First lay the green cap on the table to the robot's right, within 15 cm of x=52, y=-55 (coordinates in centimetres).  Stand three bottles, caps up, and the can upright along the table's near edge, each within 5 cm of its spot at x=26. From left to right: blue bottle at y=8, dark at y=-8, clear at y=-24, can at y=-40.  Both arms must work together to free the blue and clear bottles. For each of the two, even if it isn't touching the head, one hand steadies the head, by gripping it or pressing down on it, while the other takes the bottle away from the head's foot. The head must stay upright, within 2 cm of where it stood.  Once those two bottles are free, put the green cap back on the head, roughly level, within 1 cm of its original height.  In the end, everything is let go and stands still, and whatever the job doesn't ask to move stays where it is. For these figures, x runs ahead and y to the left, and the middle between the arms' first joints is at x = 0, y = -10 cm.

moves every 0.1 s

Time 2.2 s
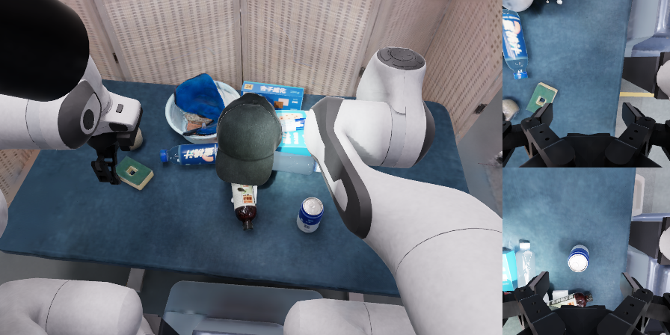C556 R552671356500600499489499401085e541586239 L424673365503600498496498400085e417586248

R496502501499495496475
R493503501498491492475
R486506502496485486478
R484508503495481483488
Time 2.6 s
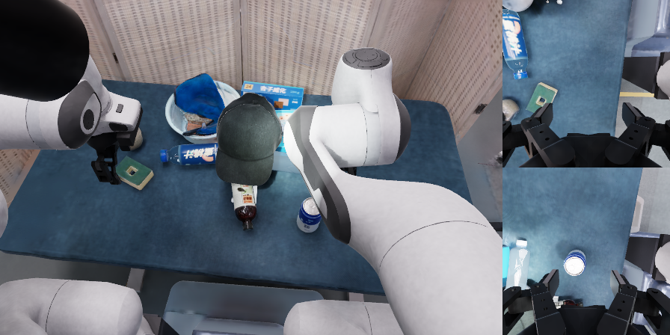C556 R549673356514599497507496400061e541585240 L424673365503600498496498400085e417586248

R482508504495479481500
R482507505495479482500
R483507505495478481500
R482507504495478481500
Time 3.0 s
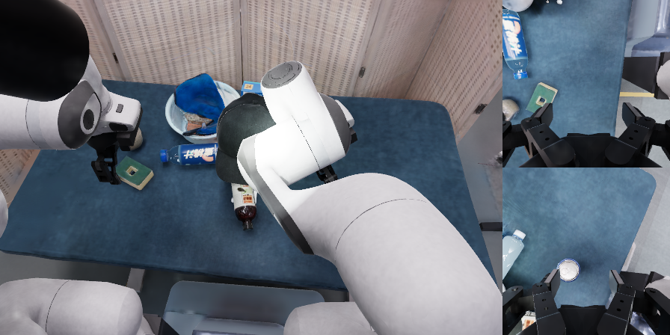C556 R541676358541591499536483408060e539583246 L424673365503600498496498400085e417586248

R481508504495478481500
R482507504495479481500
R482507505495479481500
R481507506496478481500
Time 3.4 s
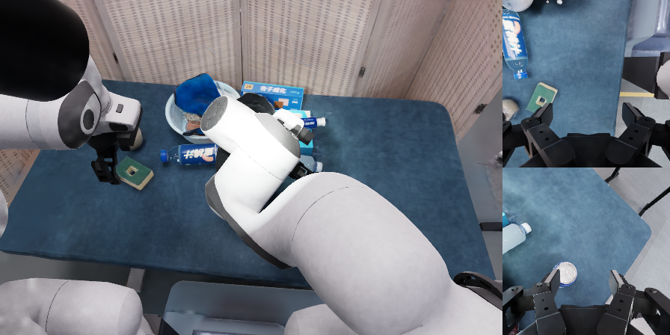C556 R533679359563577511557463426060e537581252 L424673365503600498496498400085e417586248

R481507505496478481500
R482507504495478481500
R482508505495479481500
R481507506496479481500
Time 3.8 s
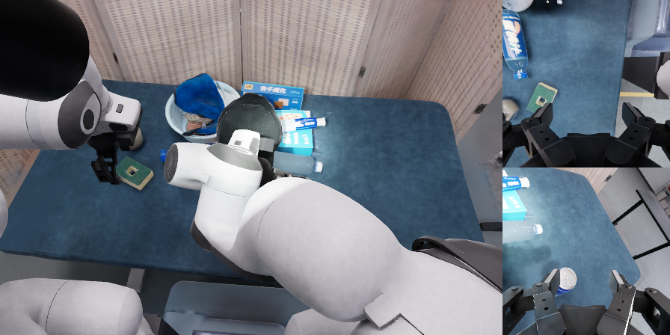C556 R525682361576558529564442450060e534580259 L424673365503600498496498400085e417586248

R481508505496478481500
R481508505495478481500
R481508505495478481500
R480508505496478482500
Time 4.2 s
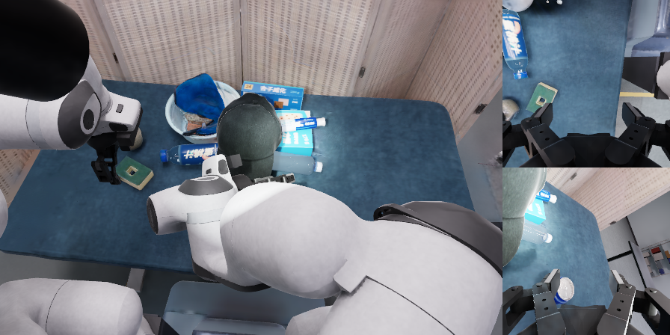C556 R517685363576540551557422476060e531580267 L424673365503600498496498400085e417586248

R475511506498478482500
R472513506499477482500
R467517507499477482500
R468516508499477482500
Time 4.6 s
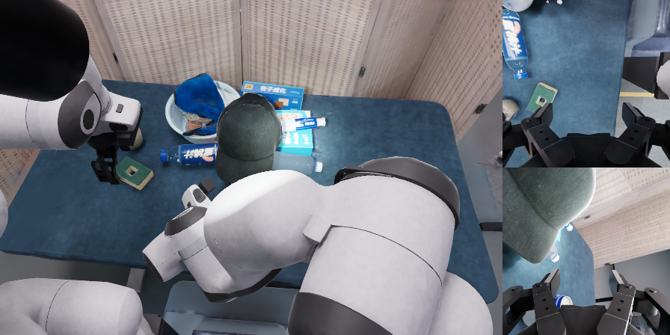C556 R505691365563523575539408496060e527581280 L424673365503600498496498400085e417586248

R468516508499477482500
R469517507499477482500
R470516507499478483500
R471515506499479484500
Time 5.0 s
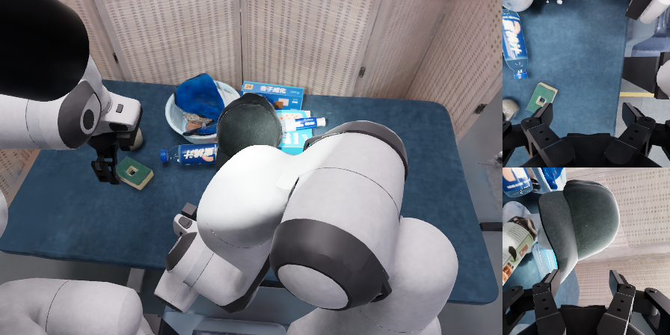C556 R492697368539511591513401507060e523585295 L424673365503600498496498400085e417586248

R479510506499485489500
R486507504500490493500
R494503502500495496500
R497502500
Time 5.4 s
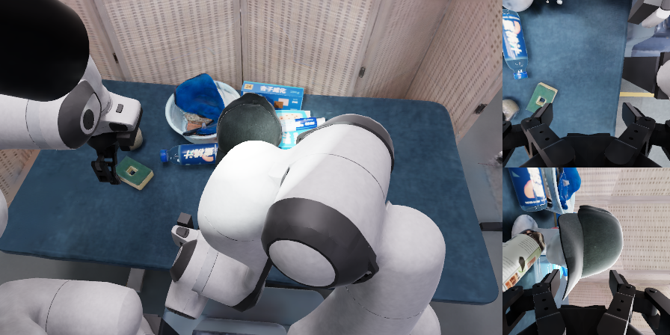C556 R487700369528509596502400509060e521587300 L424673365503600498496498400085e417586248

hold
hold
hold
R501503508
R503507515
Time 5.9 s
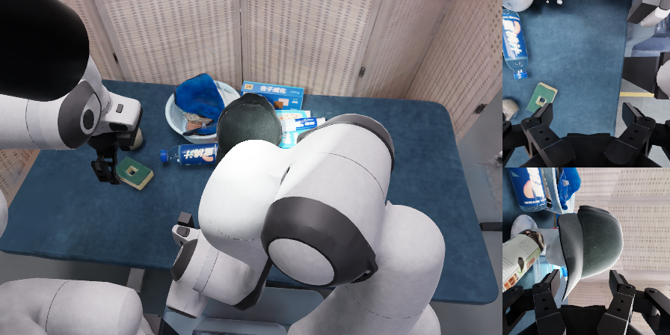C556 R487700371528509596502400508060e521587301 L424673365503600498496498400085e417586248

R506508521
R506505522
R504500519
R503501516
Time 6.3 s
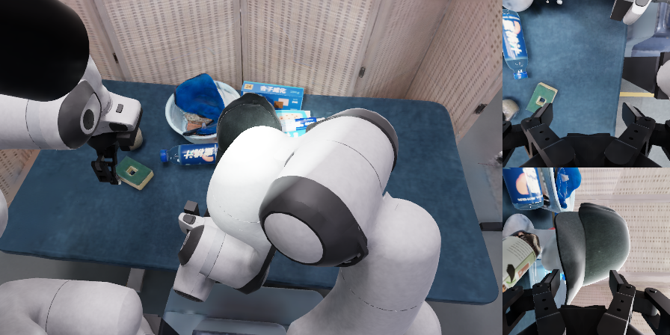C556 R490702379528508596502400508060e522588305 L424673365503600498496498400085e417586248

R502501509
R501501503
hold
hold
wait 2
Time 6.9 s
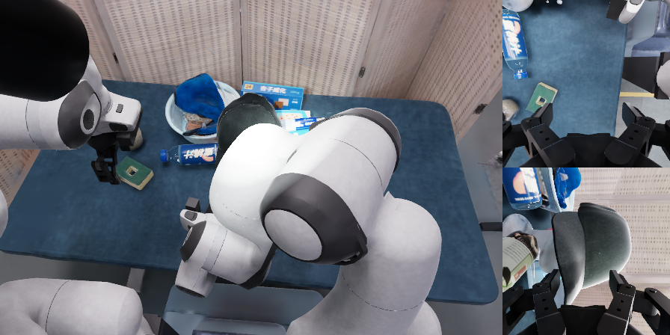C556 R490702381528509596502400508060e523588306 L424673365503600498496498400085e417586248

R500501499500501500460
R500500500500501500460
R499500500500500500460
R499499500500500500460
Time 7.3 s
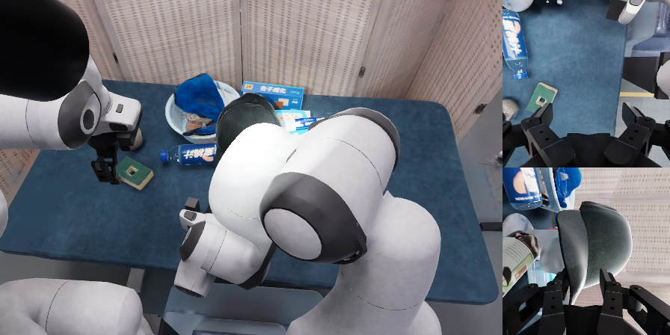C556 R490702380528509596502400508033e523589306 L424673365503600498496498400085e417586248

R500500500500500500463
R500499500500500500472
R500499500500500500482
R500501500499500501491
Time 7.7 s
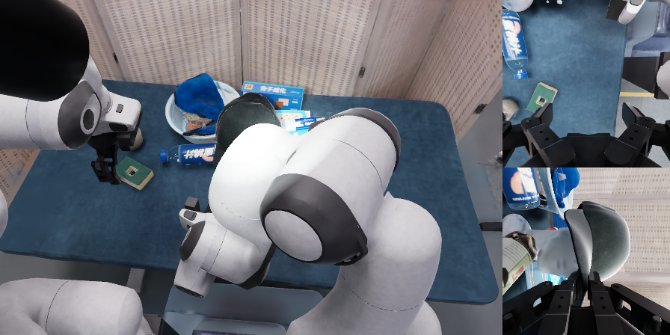C556 R490701381528508596502400508007e523588305 L424673365503600498496498400085e417586248

R501495500500500500493
R501487501501500500493
R502475507503499499494
R502468511504499499494
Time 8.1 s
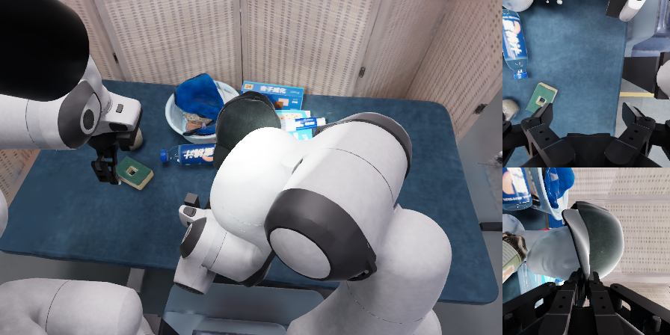C556 R490695382528506596502400506006e524585299 L424673365503600498496498400085e417586248

R503463517504499499494
R502460519504499499494
R505451518504499499494
R507446516503499499495
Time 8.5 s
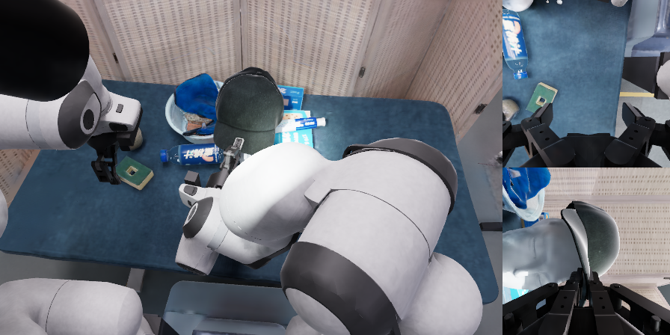C556 R492678389527501596501400501006e529581283 L424673365503600498496498400085e417586248

R513441514
R519441513501499500495
R537457513500509500495
R549473512499518500495
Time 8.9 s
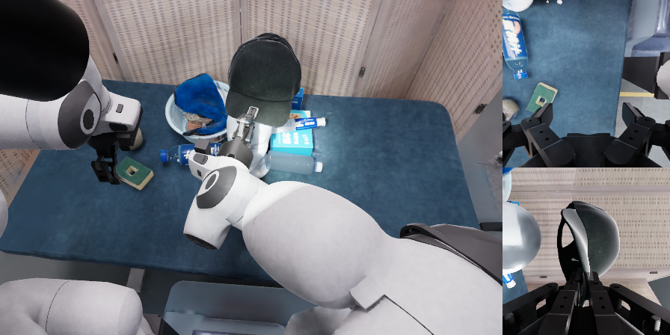C556 R503658394534501594501400501006e533580262 L424673365503600498496498400085e417586248

R558494512498524500495
R558499512499524500495
R563506510500526500495
R561509509500525500495
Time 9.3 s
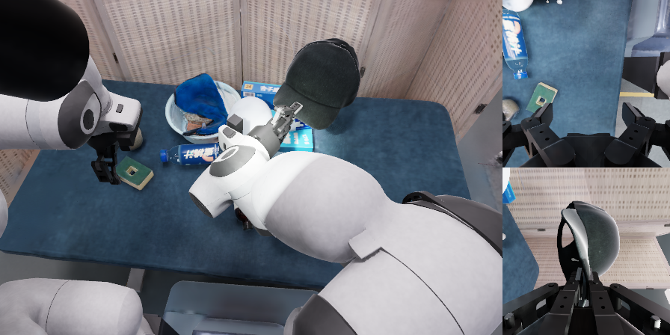C556 R529659398565503576502400502005e533579271 L424673365503600498496498400085e417586248

R558513508499522501495
R558516507499519501495
R556521504500516501495
R555524503500514501495
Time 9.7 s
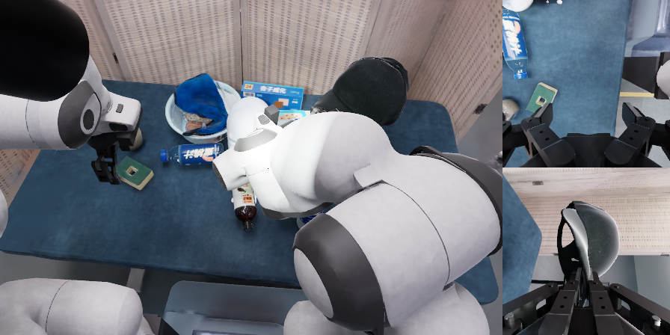C556 R554668400583507555506400503005e535580286 L424673365503600498496498400085e417586248

R553528502500513501495
R554528503500513501495
R552531503500513501495
R552530503500513501495
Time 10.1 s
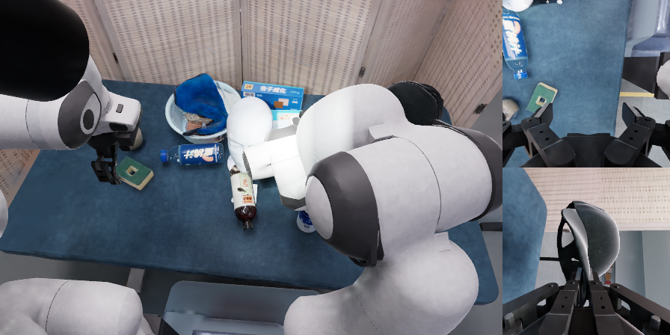C556 R576682399592510538509401504005e541584302 L424673365503600498496498400085e417586248

R551530502499513501495
R550533502499514501495
R546539503500511502495
R541544503500507502495
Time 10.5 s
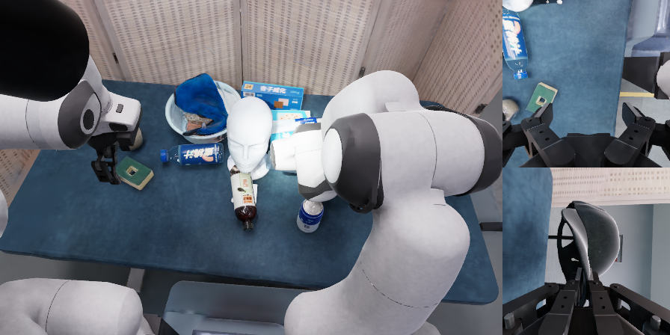C556 R596698399597514521514401503005e548592317 L424673365503600498496498400085e417586248

R528545502500502503495
R518544501500501504495
R508534503500500503495
R506525502500500501495
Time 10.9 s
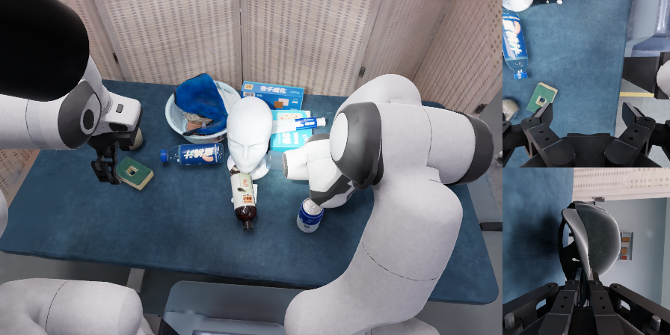C556 R603715399596519519519402504005e553600327 L424673365503600498496498400085e417586248

R504521502500500501495
R502525500500500503495
R502524501500500503495
R502520501
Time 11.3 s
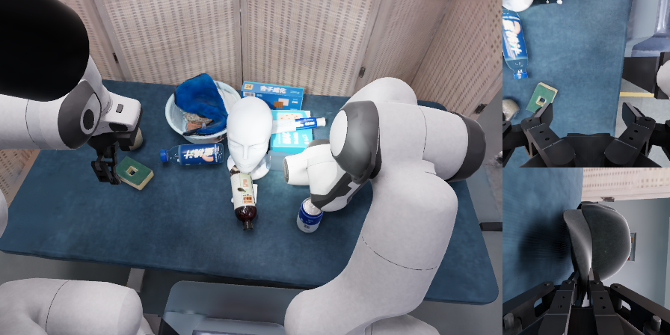C556 R604723399596521519521402505007e555604331 L424673365503600498496498400085e417586248

R502512501
R501507501
R501502501
R501502501
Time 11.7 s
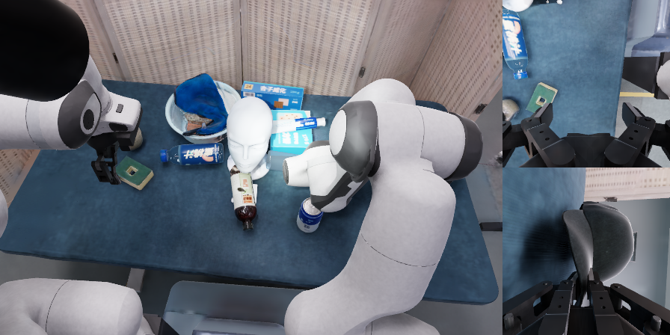C556 R604725399596521519521402504007e555605332 L424673365503600498496498400085e417586248

R501502500
hold
hold
hold
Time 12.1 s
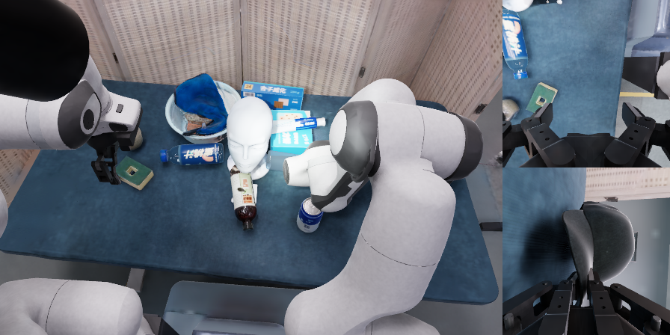C556 R604725399596522519522402504007e555605332 L424673365503600498496498400085e417586248

hold
R502505500499500504540 L500500500500500500460
R504510501498500507540 L500500500500500500460
R507513501498500509540 L500500500500500500460
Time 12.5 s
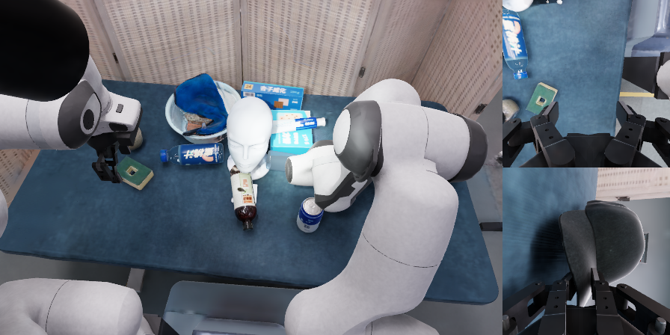C556 R605730399593530519530405506021e557605332 L424673365503600498496498400066e417586248

R508506503498500507540 L500500500500500500460
R503507503498499509540 L500500500500500500460
R503507502498500509540 L500500500500500500460
R489503498498500504540 L510499507500500499460
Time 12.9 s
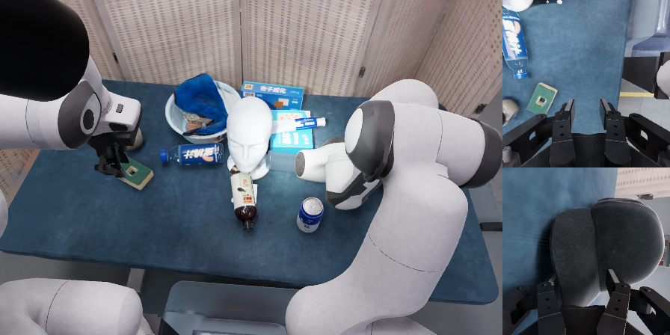C556 R606735399588543518543410508057e560604330 L425673365503600498496498400027e417585249

R473499495499500500533 L519499514500500499468
R461491492500501500524 L536498527500500498478
R465485489500503501515 L546498534500500498488
R472469484498508511506 L553497539500501497500
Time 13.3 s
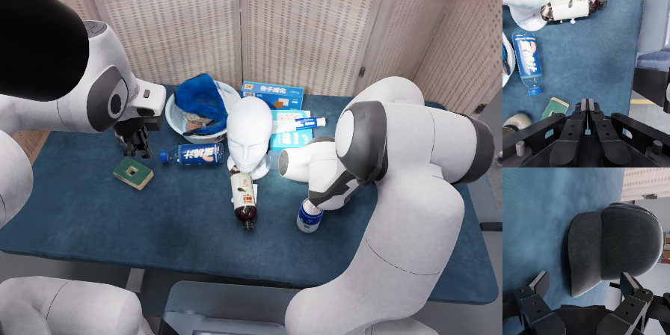C556 R592733396586548515548413507085e555600326 L440672376506600499495499400001e418582261

R473456479497513519500 L554496539499501497500
R471443477496515523500 L553496540499500496500
R471444473495515523500 L553496541500500497500
R465458471495515524500 L554496541500500497499
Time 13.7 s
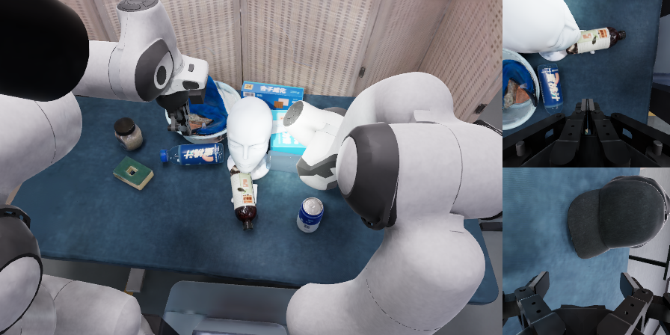C556 R579714388566575497575434496085e550585305 L462671392510599499494499400001e422579281

R465463472495515525500 L555496540500500497499
R463474470495515525500 L555496541500501497499
R459482469495514525500 L554496541500501497499
R455497468494514525500 L550496537499500497499
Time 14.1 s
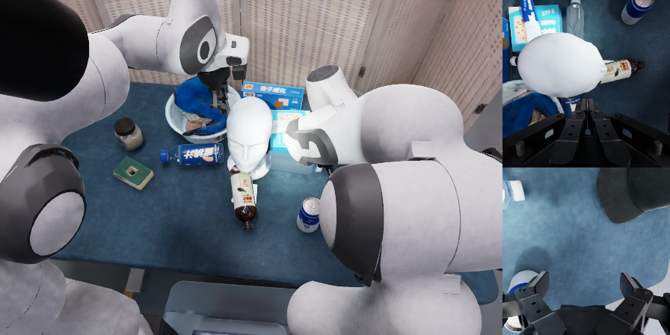C556 R563704377532593482591465479085e543580289 L485670408515599499493500400001e428581300

R453507468494514525500 L543496533499500498499
R455515470495513524500 L529497523
R457517472496512523500 L520498515500500499499
R468511478497509517500 L508499506
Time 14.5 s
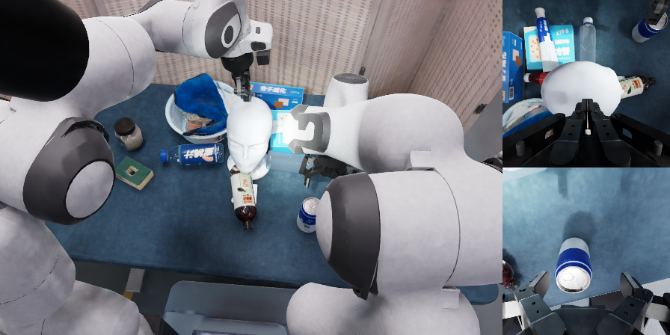C556 R546710367495597475592494461085e542580286 L496669416517599498492500400001e432585312

R477507484498505511500 L502499502
R489502491499501505500
R493500493
R497499495
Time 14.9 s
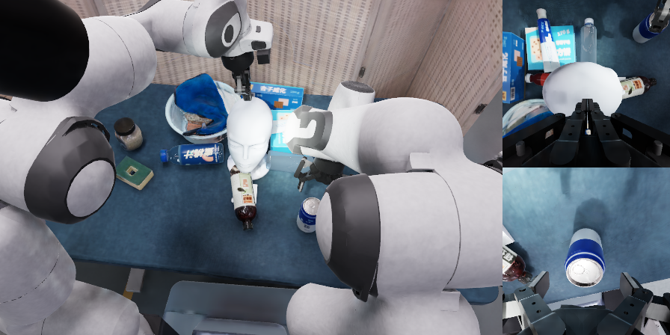C556 R543712365488596475591501458085e542579286 L497669417517598499493500400001e432585312

R497498496
R497498496
R498498497
R499499498
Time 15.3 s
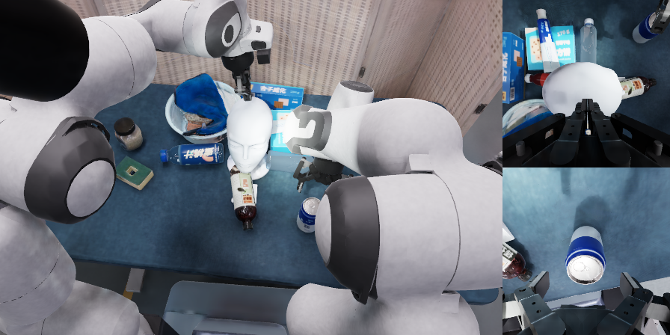C556 R542711365488596474591501459085e541579286 L497669417517598498493500400001e432585312

hold
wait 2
R499507498
R499514497
R498522496
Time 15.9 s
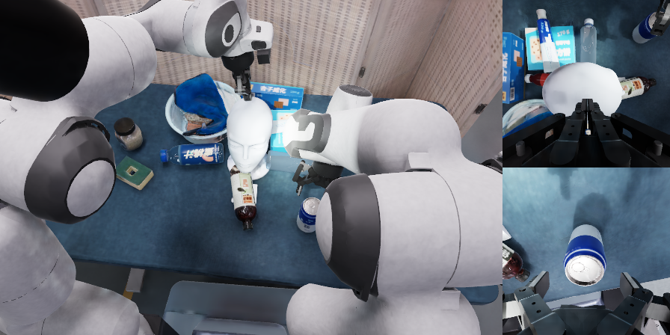C556 R542714363487596473591501459085e542580287 L497669417517598498493500400001e432585312

R498525497
R498525497
R499524497
R499519498
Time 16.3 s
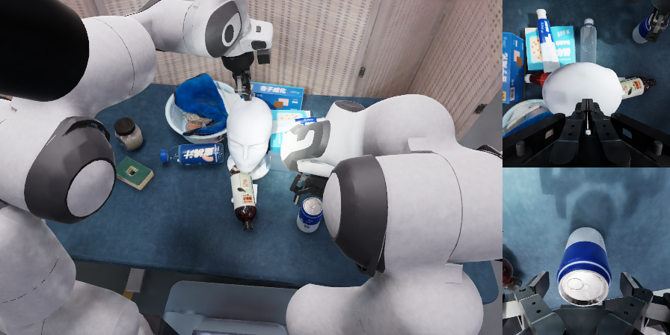C556 R541724361487596473591501459085e544581293 L497669417517598498493500400001e432585312

R499515499
R499507500
R500503501
hold
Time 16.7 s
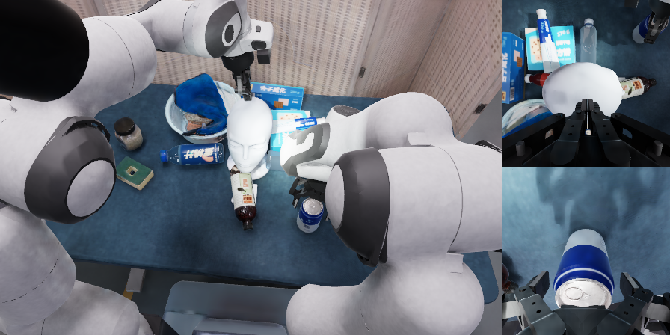C556 R540727361487596474591501459085e545581295 L497669417517598498493500400001e432585312

hold
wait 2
R500500500499500499460
R500500500499500499460
R500500500500500500460
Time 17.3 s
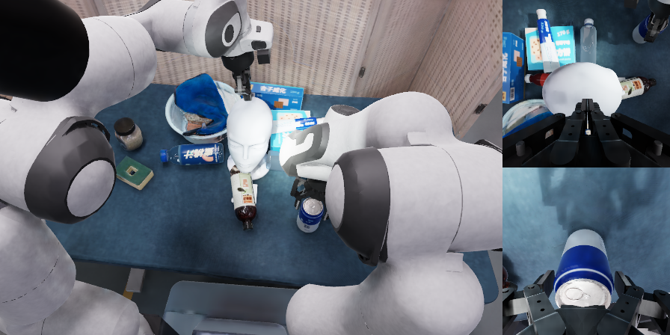C556 R541727361488596473591500459068e545581295 L497669417517598498493500400001e432585312

R500500501500500500460
R500489500500500500460
R500478499500500500460
R518473490500503500460
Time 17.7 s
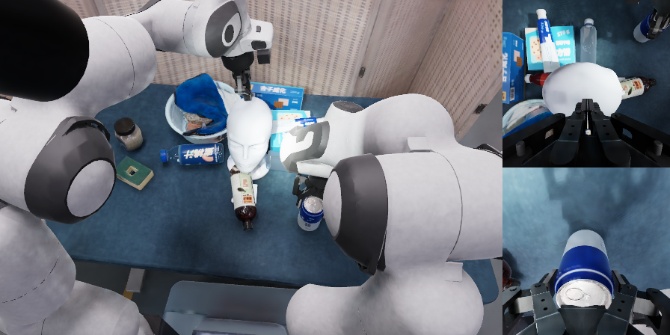C556 R541722361488596473591500458063e544581291 L497669417517598498493500400001e432585312

R535478480500506500490
R545492461500509500490
R540498452500509500490
R528503453501508500490
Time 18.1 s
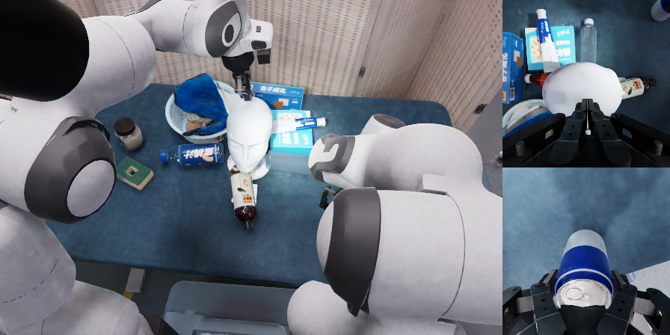C556 R558719345485595474585499447063e541579279 L497669417517598498493500400001e432585312

R523506460501507500490
R512514480501503500490
R504518494
R499516504
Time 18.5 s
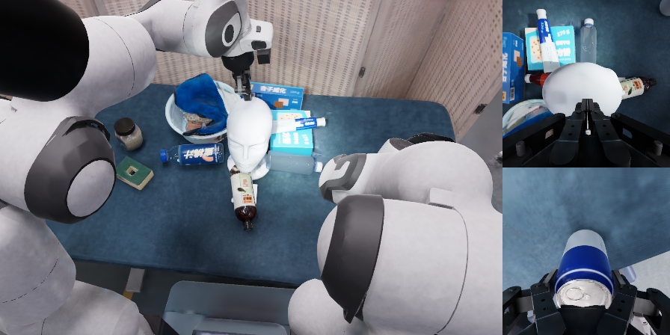C556 R562725337484596476583500444063e541578276 L497669417517598498493500400001e432585312

R500512502
R501504502
R501501501
hold
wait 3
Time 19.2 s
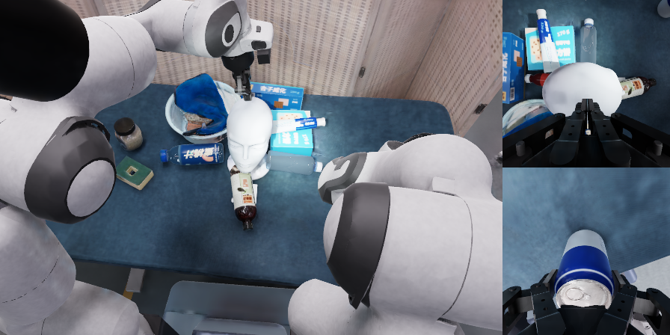C556 R562727337484596476583500444063e543579279 L497669417517598498493500400001e432585312

R501501501500500500523
R501501500500500500523
R501501500500500500523
R500499500500500500516
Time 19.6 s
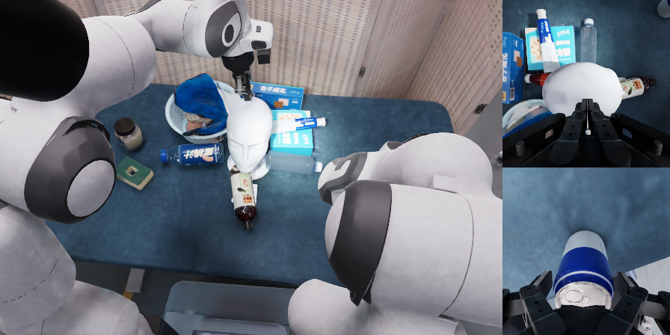C556 R562727338484596476583500444082e543579279 L497669417517598498493500400001e432585312

R501488501500500500507
R502478502
R503461505
R503453508
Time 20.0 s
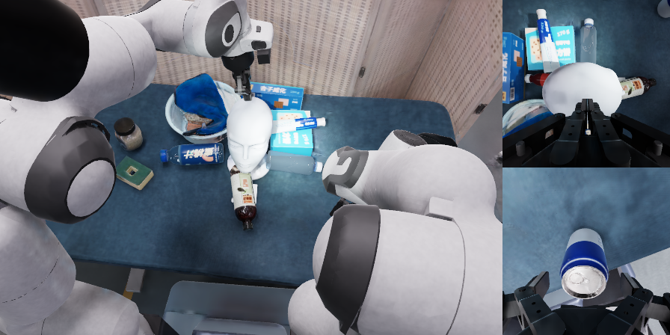C556 R563716340484596476583500444085e540579274 L497669417517598498493500400001e432585312

R497470525498509506500
R492493541496518512500
R489516555494522516500
R490519558495522515500
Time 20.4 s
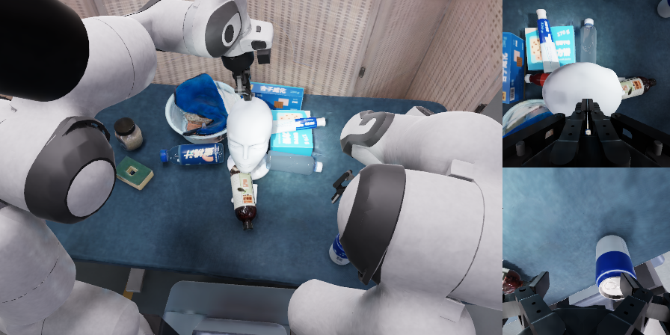C556 R561715357463590478564508424085e548580286 L497669417517598498493500400001e432585312

R486514557496522515500
R486514555496522515500
R488517557495522516500
R489517558496523516500
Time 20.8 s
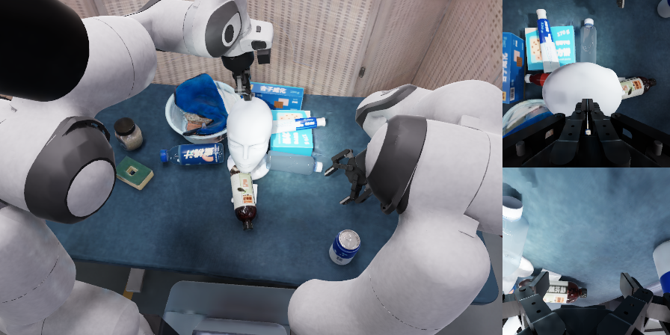C556 R556722380439579489533512406085e561588308 L497669417517598498493500400001e432585312

R488515558496523515500
R488515557496522515500
R487513551497519513500
R490513546498518512500
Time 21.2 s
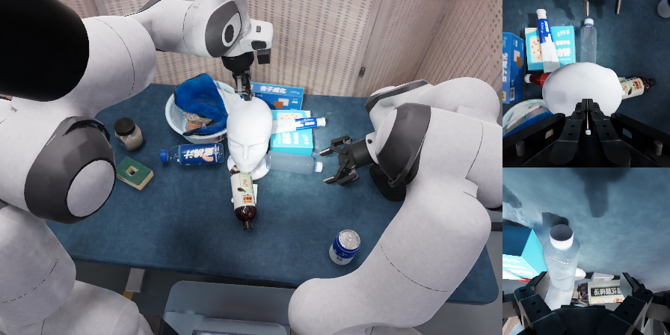C556 R552729402424565506500510400085e569600322 L497669417517598498493500400001e432585312

R494507531498513508500
R495504523499508506500
R497500511500503503500
R498498504
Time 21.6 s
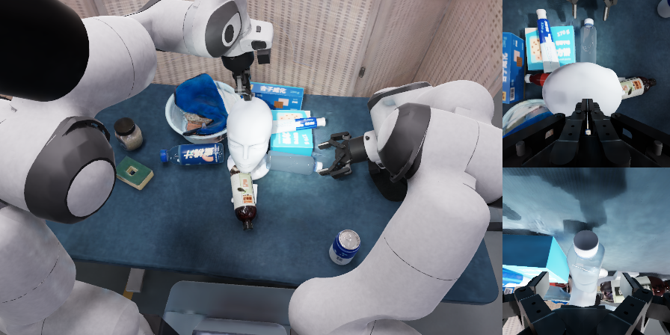C556 R551731409421560513489508401085e572605326 L497669417517598498493500400001e432585312

R499498500
R498498500
R498498500
R498498500
hold
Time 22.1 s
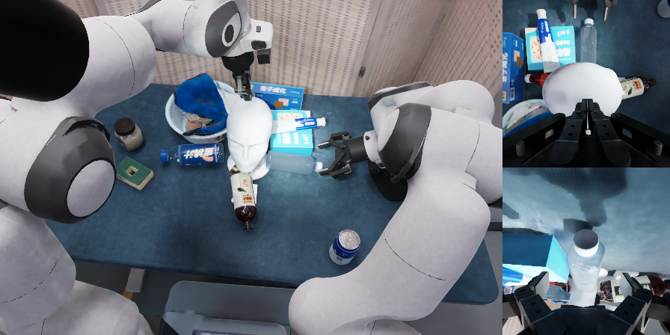C556 R550731409421560513490508401085e572605326 L497669417517598498493500400001e432585312

hold
hold
hold
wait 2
R494507501500501499482 L500506500
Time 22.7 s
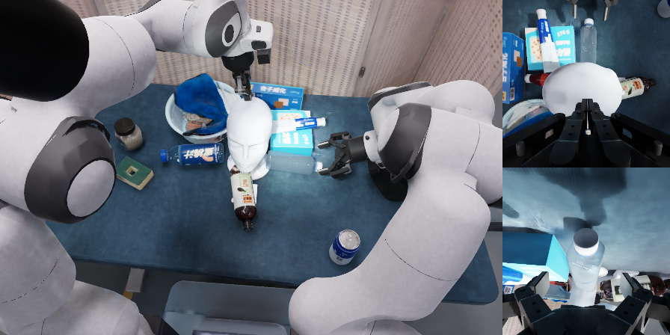C556 R550731409421560514489508401084e572605326 L497669417517598498493500400001e432585312

R488513502500501499482 L501513500
R483521503500501499485 L501519500
R483524504500500500495 L501520500
R487520504 L500515500
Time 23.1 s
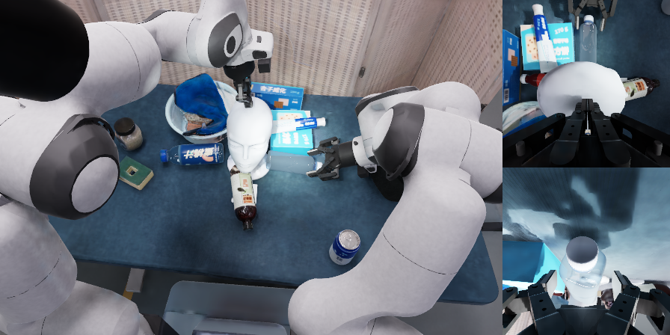C556 R543738410421560514489508401067e571607329 L497676417517598498493499400001e433586314

R490516504 L500513500
R495507504 L500511500
R499503502 L500511500
R500501502 L500506501
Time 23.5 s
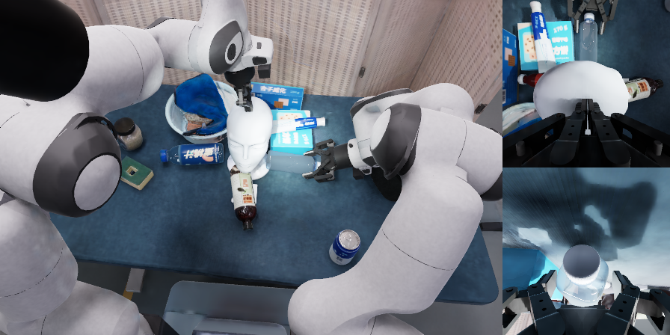C556 R542741410421560514489509401067e572610331 L497679417517598498493499400001e433586315

L500505500
L500505500
L500505500
L500505500
L500505500
L500505500
L499505500
L499505500
L500505500
L500505500
L499505500
L499505500
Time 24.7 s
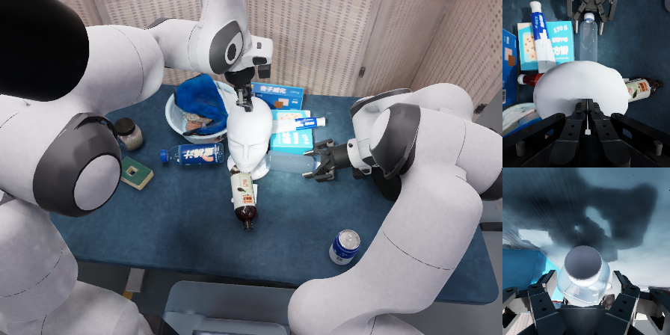C556 R541741411421560514489509401067e572610331 L497679417517598498493499400001e433586315

R500500500500500500460 L499505500
R500500500500500500460 L500505500
R500499500500500500460 L499505500
R500499500500500500460 L499505500
